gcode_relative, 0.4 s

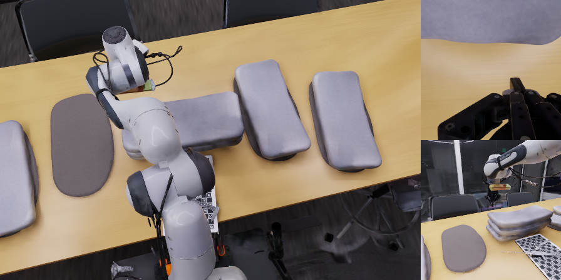R 740 209 194, 13 1 -99, -7 100 0, 0. Camera -5 -5 1299, 42 -5 -91, -7 -100 2

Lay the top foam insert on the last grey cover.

G91 G1 X1.3 Y0.9 Z-22.0
